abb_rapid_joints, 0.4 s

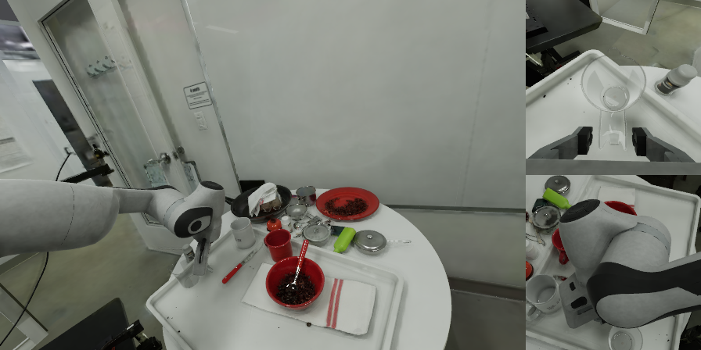R joints -40 69 33 -68 -17 112 -87, 660 -170 84, -21 35 -91, 87 50 -1, 44. Camera 301 -678 568, 80 46 -38, 40 -89 -22
MoveAbsJ [-39.6,68.7,32.6,-68.2,-16.9,111.7,-86.9], vmax, fine, tool0;
g_MoveTo 44.0;

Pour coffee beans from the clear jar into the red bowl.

MoveAbsJ [-40.0,68.0,32.8,-69.2,-16.7,111.9,-86.8], vmax, fine, tool0;
g_MoveTo 45.8;
